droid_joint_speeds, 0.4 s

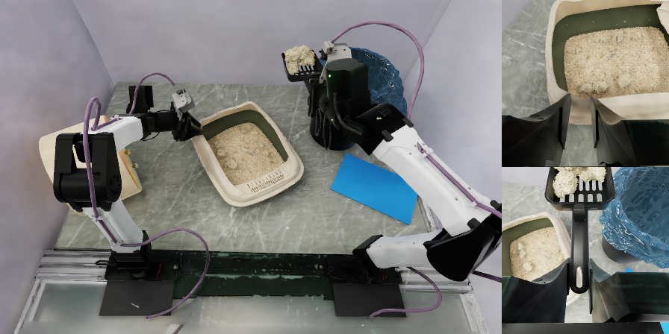R joints 35 73 78 -31 24 10, 344 -146 321, 91 13 -40, 15 -99 1, 22. L joints 1 98 61 -7 59 44, 404 178 134, 39 -85 -35, -92 -40 -6, 26. Camera -196 20 848, 54 -1 -84, 1 -100 2

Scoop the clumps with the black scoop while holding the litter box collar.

[-0.38, 0.22, 0.66, -0.58, 0.00, 0.07, 1.00, 0.00, 0.00, 0.00, 0.00, 0.00, 0.00, 0.69]
